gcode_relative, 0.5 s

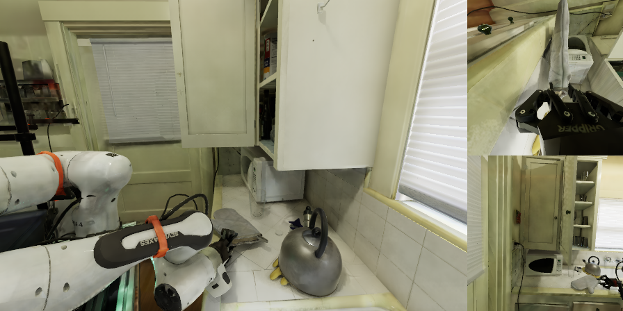R 419 -81 58, 74 62 -27, 22 16 96, 40. Camera 166 -644 546, 41 88 -24, 91 -42 -2

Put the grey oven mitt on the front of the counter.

G91 G1 X-0.1 Y-0.6 Z0.5 A0.0 B0.0 C0.2 S0.4
